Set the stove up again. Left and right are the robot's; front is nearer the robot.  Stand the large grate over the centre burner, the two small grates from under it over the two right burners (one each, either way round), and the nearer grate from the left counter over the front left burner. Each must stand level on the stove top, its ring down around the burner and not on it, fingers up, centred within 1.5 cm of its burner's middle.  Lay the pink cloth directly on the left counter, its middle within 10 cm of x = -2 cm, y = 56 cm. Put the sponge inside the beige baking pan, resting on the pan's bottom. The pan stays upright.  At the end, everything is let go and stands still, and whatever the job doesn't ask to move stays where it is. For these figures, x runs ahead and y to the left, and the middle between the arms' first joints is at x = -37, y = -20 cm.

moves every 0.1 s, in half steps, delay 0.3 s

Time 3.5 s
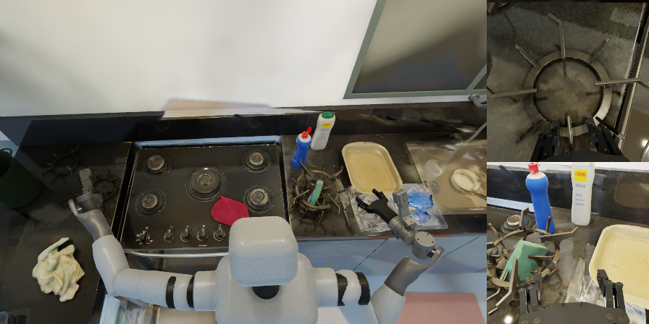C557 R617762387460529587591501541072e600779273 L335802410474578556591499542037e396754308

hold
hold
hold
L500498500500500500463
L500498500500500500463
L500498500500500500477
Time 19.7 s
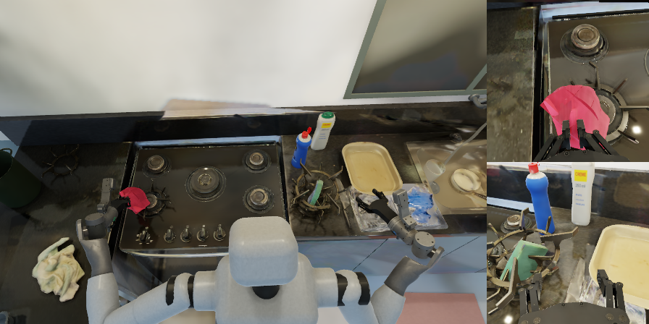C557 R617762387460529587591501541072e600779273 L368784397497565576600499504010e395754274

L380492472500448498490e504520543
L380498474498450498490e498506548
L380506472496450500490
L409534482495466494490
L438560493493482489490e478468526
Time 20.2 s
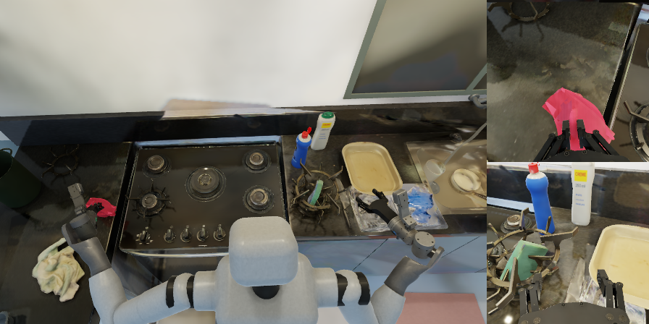C557 R617762387460529587591501541072e600779273 L336783388463568563586500551010e398761281

L460564493491492491490e475462508
L475558490490498495490
L490542497
L496530498
L500518498
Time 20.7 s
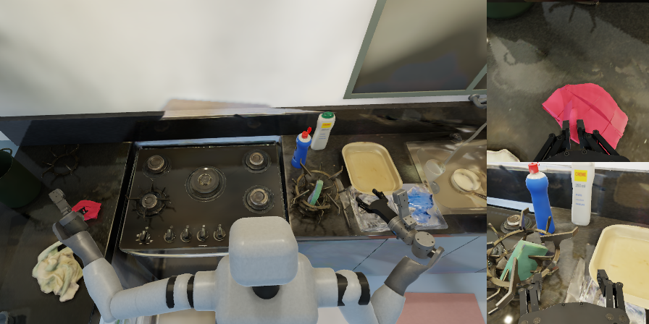C557 R617762387460529587591501541072e600779273 L317794384454573550573500568010e395757290

L502510498e496492496
L502506498e494492496
L498504496
L500504498
L500504498
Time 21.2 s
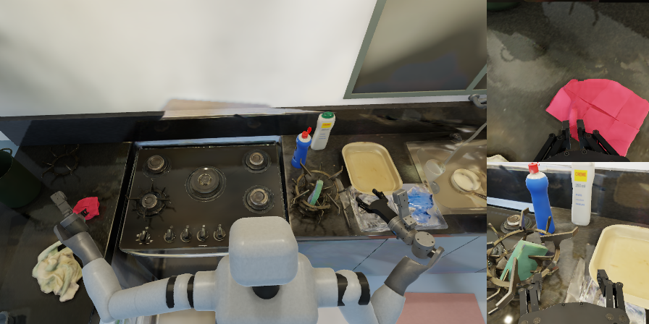C557 R617762387460529587591501541072e600779273 L317799385455574550573499568010e394756290

L500504498
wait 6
L500500500500500500540
L500500500500500500540
L500498500500500500540
L502498500500500500524
L502498502500500500511
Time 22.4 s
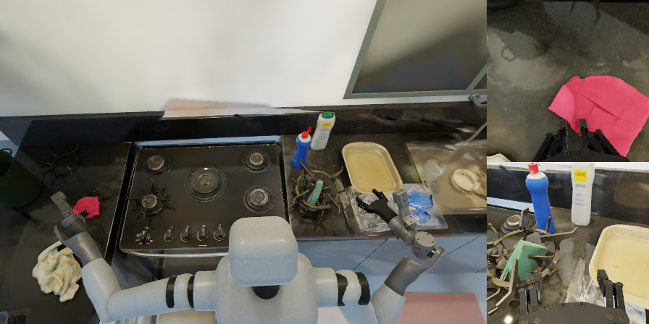C557 R617762387460529587591501541072e600779273 L316799384454574549573500568027e394755289

hold
hold
hold
hold
L500478500
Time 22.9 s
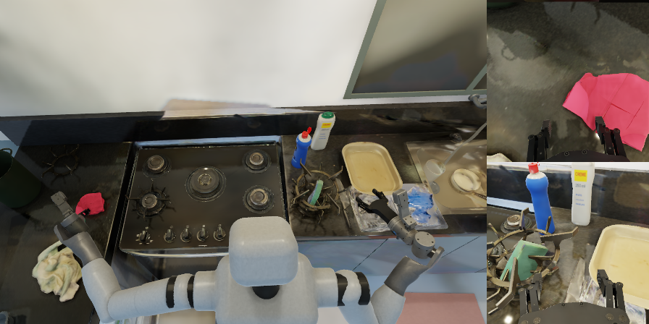C557 R617762387460529587591501541072e600779273 L316799384454574549573500568060e394755289

L500456498
L502422494506500504500
L509402493509500509500e496490472
L519412490513500511500e503500460
L523426484513500515500
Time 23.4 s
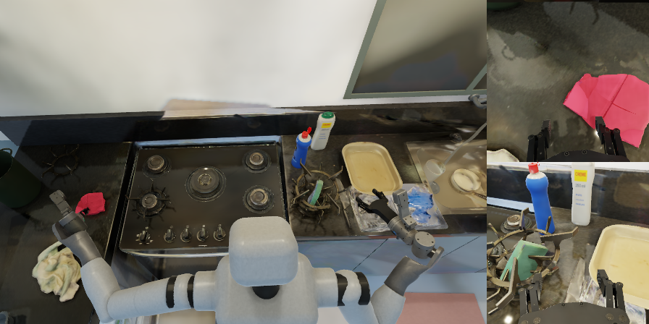C557 R617762387460529587591501541072e600779273 L317794383455575549573500568060e394755289

L521452488509500511500
L513464493507500509500
L504480496504500504500e496488478
L500492496e494484481
L494494496
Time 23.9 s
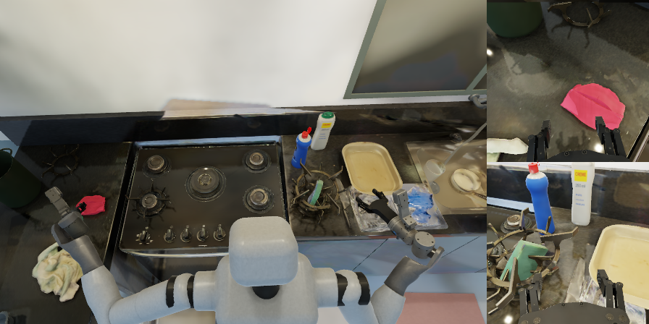C557 R617762387460529587591501541072e600779273 L322777381449566555573500568060e395757282

L496496498
L496494500
L496494500
L498496500
hold
hold
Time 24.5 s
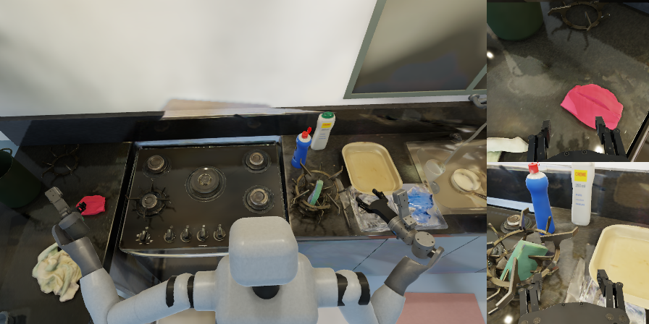C557 R617762387460529587591501541072e600779273 L323776381449565556574500568060e395756280

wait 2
L499512514
L500526528496500498500
L502550552491500493487
L502562570491500489487e467446553
L502568574489500489482e469440562
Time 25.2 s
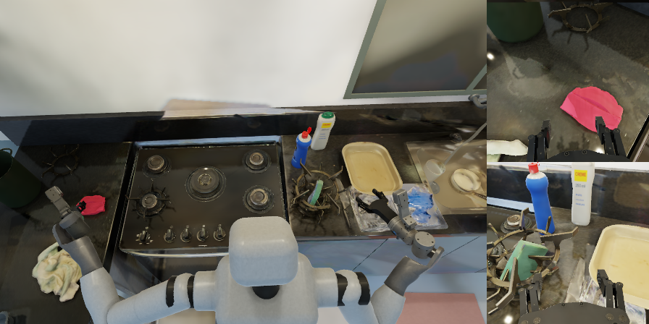C557 R617762387460529587591501541072e600779273 L323777382448565556573500568060e394755281

L493566564487500493489
L496558548490500495491
L499548532
L502542518
L503540506
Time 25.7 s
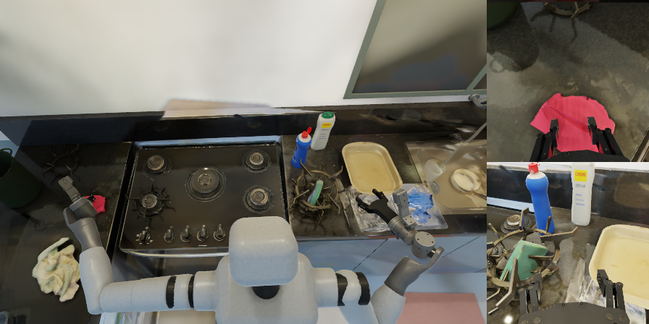C557 R617762387460529587591501541072e600779273 L323793398454573550573500568039e389746295

L504538498
L508542495
L511538493495500494500
L513534491495502494500
L513532491494502496500
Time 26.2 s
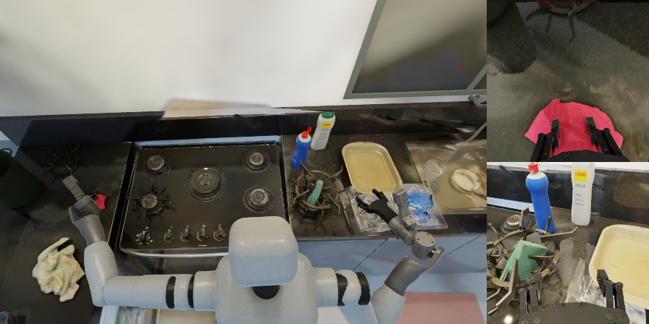C557 R617762387460529587591501541072e600779273 L321798403452572551573500568037e390748300

L513532491494502496500
L513532491492502495500
L513532491492502495500
L513530489494500496500
L513530489494500496500
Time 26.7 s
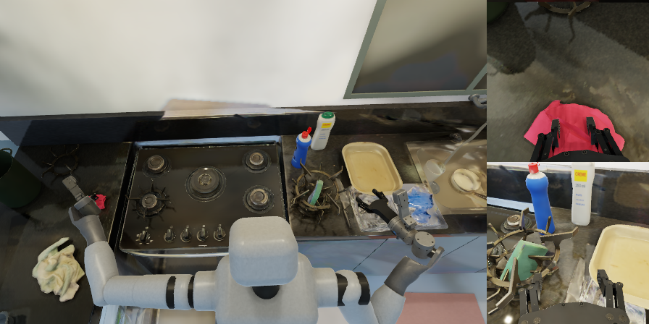C557 R617762387460529587591501541072e600779273 L321799403453572551573500568037e391748300

L513532491494502496500
L513530491494502496500
L511530491494502496500
L511530491494502496500
L511530491494500496500
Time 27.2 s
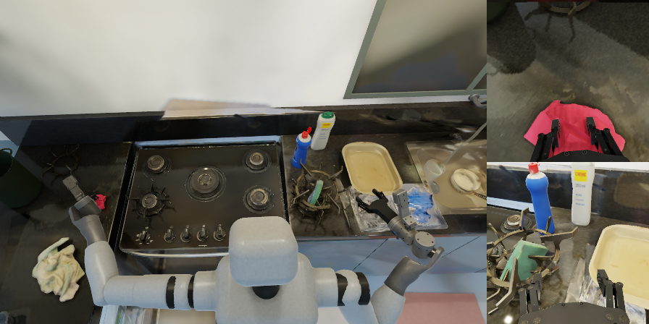C557 R617762387460529587591501541072e600779273 L321799403453572551573500568037e391748300

L511530489494500496500
L513530491494500496500
L513530491494502496500
L513530491494502496500
L511530489494502496500
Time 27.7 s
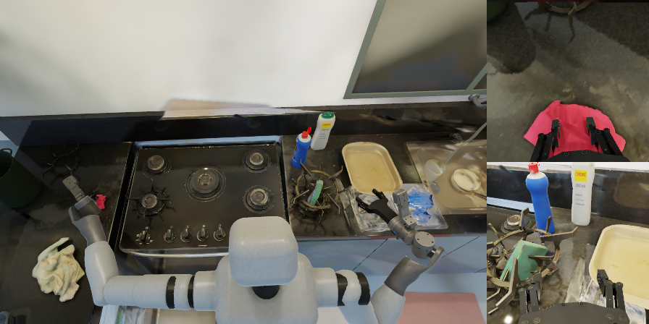C557 R617762387460529587591501541072e600779273 L321799403453572551573500569037e391748300

L511528489494502496500
L511528489492500495500
L511528489492500495500
L511528491494500496500
L511528491494502496500
L511528491494502496500
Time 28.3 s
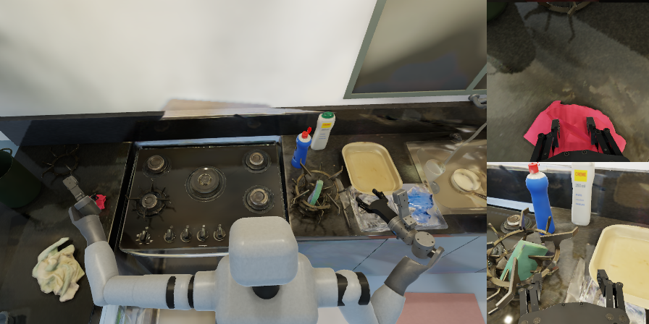C557 R617762387460529587591501541072e600779273 L321799403453572551573500568037e391748300

L511528491494502496500
L511528491494500498500
L511528491494500498500
L511528491494502496500
L511528491494502496500
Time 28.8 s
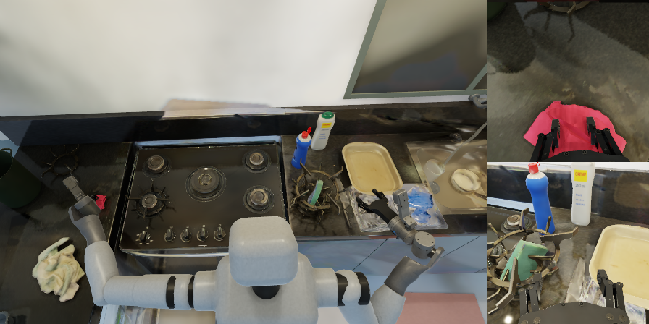C557 R617762387460529587591501541072e600779273 L321799403453572551573500568037e391748300

L509528491494502496500
L509528491494500496500
L511528489494500496500
L511526489494500496500
L511526491494502498500
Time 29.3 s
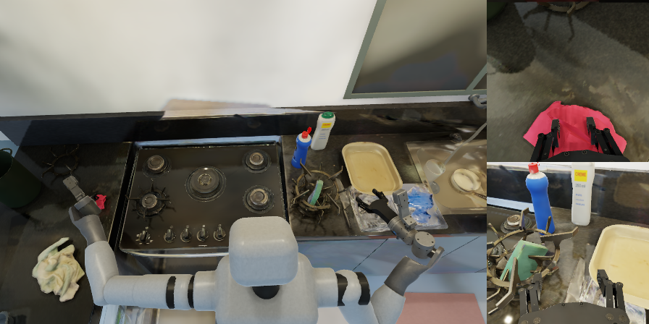C557 R617762387460529587591501541072e600779273 L321799403453572551573500568037e391748300

L511526491494502498500
L511526491494502496500
L511526491494502496500
L509526491494500496500
L509526491494500496500
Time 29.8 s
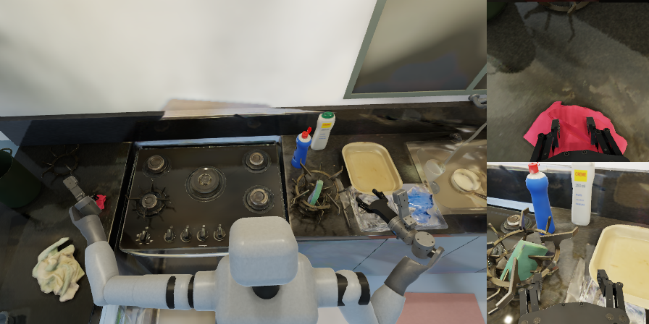C557 R617762387460529587591501541072e600779273 L321799403453572551573500568037e391748300

L509526491494500498500
L511526491494502498500
L511526491494502496500
L511526491494502496500
L509526491494500496500
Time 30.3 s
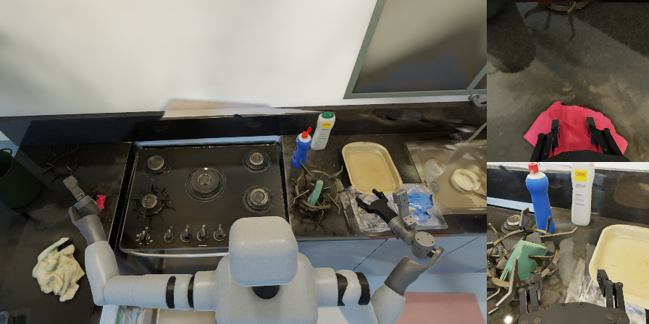C557 R617762387460529587591501541072e600779273 L321799403453572550573500569037e391748300

L509526491494500498500
L509526491
L511526491496502496500
L511526491496502496500
L511526491494502496500
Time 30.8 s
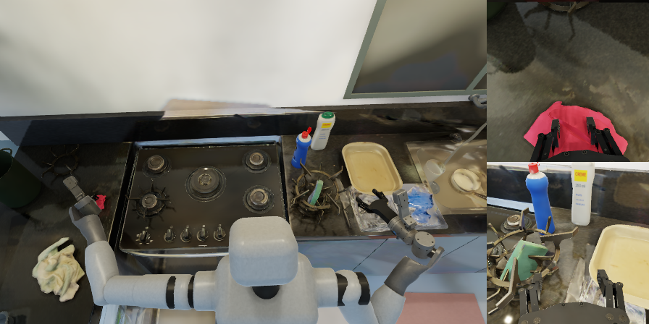C557 R617762387460529587591501541072e600779273 L321799403453572550573500569037e391748300

L511526491494500496500
L509526491494500498500
L509526491494500498500
L511524493494502496500
L511524493494502496500
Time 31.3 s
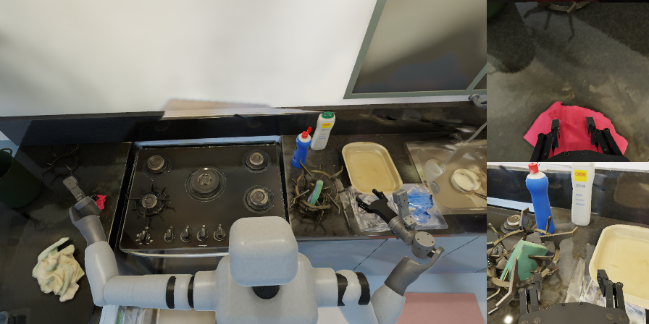C557 R617762387460529587591501541072e600779273 L322800403453572551573499568037e391748300

L509526491494502498500
L509526491494500498500
L509526491494500498500
L511524491494502496500
L511524493494502496500
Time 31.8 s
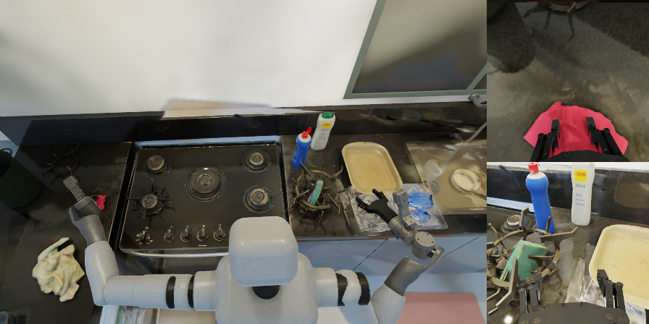C557 R617762387460529587591501541072e600779273 L321800403453572551573500568037e391748300

L509524491494500496500
L509526491
L509526493
L509524493
L511524491
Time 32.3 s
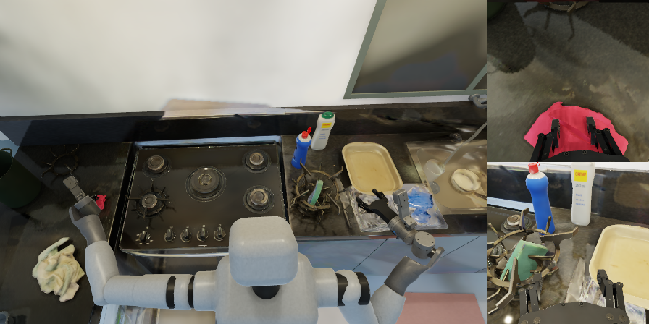C557 R617762387460529587591501541072e600779273 L322800403453573550573500568037e391748301

L511524491
L511524491
L509524493
L508520477
L509514461
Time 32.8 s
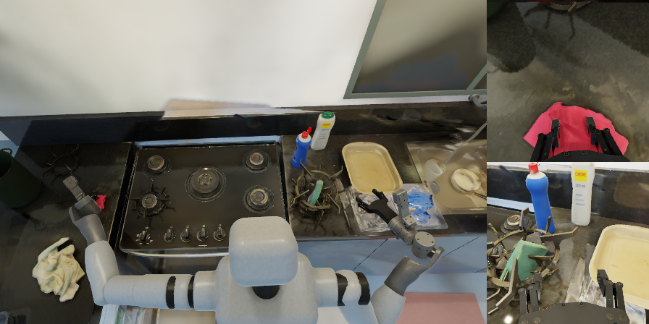C557 R617762387460529587591501541072e600779273 L322800403453573550573500569037e391748300

L505512446
L499512442
L497514442
L499514442
L501494446
L500474448
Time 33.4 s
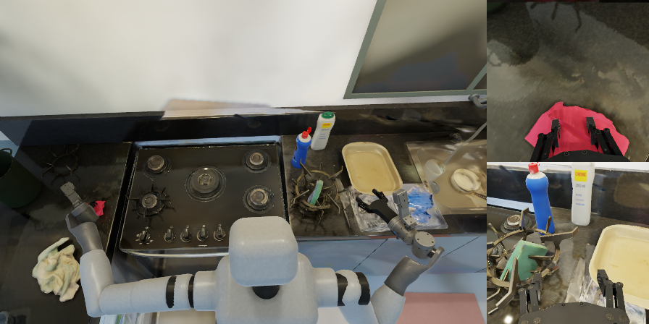C557 R617762387460529587591501541072e600779273 L322799394454574550573499568037e389746291

L503436464504500504500
L508406479509500509500
L515410483513502509500
L518426481513502511500
L513454483509500509500
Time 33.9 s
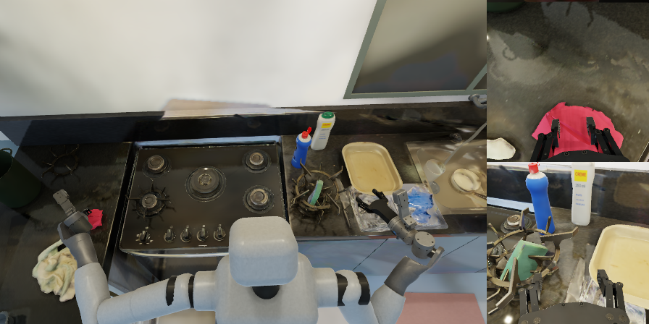C557 R617762387460529587591501541072e600779273 L322791382453573550573501568037e390746281

L511468489507500507500e506496472
L506486495e500490482
L502498496
hold
hold
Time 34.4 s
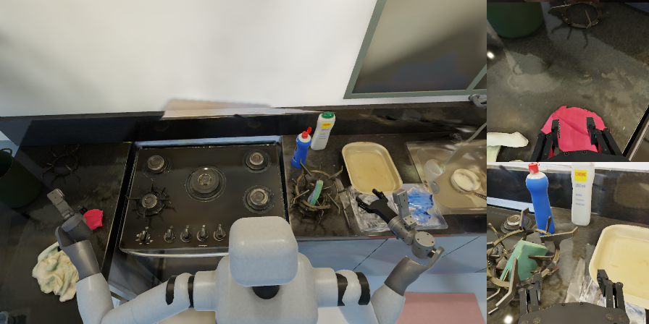C557 R617762387460529587591501541072e600779273 L325776379448564556573500568037e393750273

hold
L522498506500504498500
L543496512500506496500
L578494523503510492500
L604490531505514490500
L622490534505518490500e503498488
L628490535505518490500e497488488
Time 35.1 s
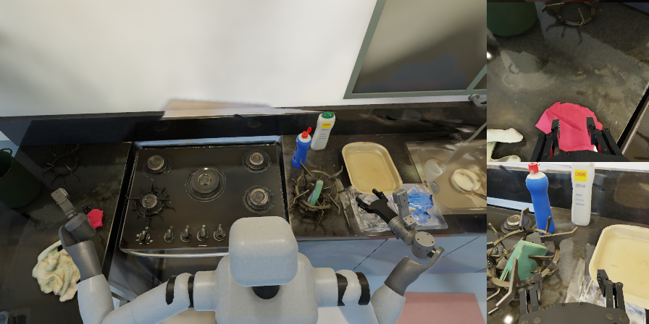C557 R617762387460529587591501541072e600779273 L331776380450565557575499566037e394750272

L626490531501518492500
L628490533503518490500
L627488537505518490500
L627490537503518490500
L630490535503518490500e482476519
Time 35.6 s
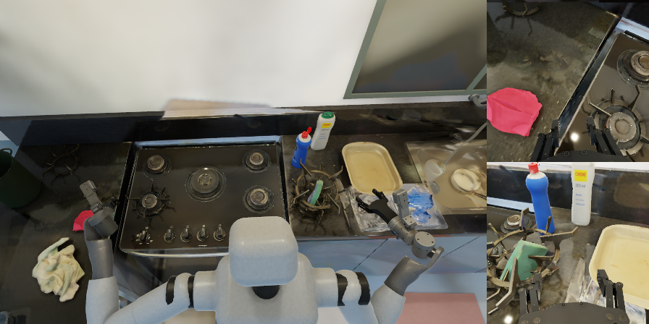C557 R617762387460529587591501541072e600779273 L362773388466567566583489555037e394751271

L630488535505518490500
L630492533503518490500
L628492533503518490500
L628490533503520490500
L628490531503520490500
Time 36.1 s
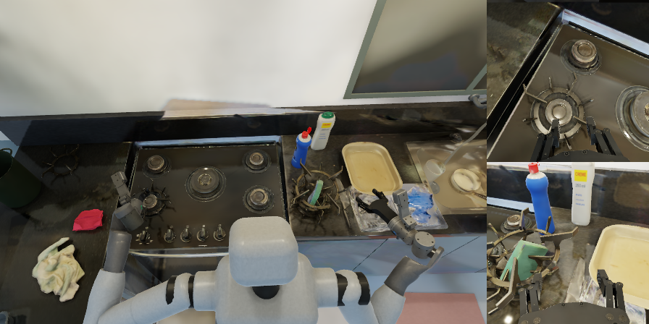C557 R617762387460529587591501541072e600779273 L394770397483567572588478541037e391746276

L628490531503518490500
L628490531503518492500
L624492530502518494500
L620494528502518496500
L621502520500522500500
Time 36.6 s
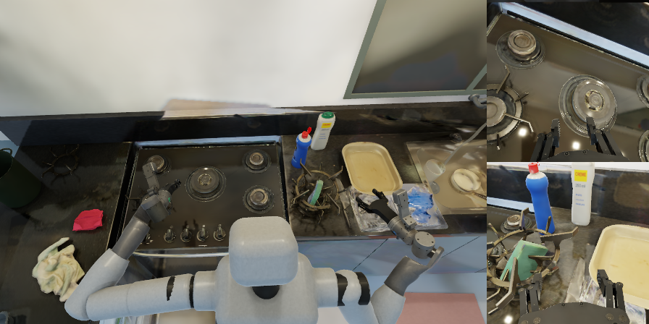C557 R617762387460529587591501541072e600779273 L428767406502565576590467526037e386728289

L629504515500526498500e535454589
L628502511504528500500e533484583
L630502505504530502500
L633502495505534506500
L631502489505536510500e522548576
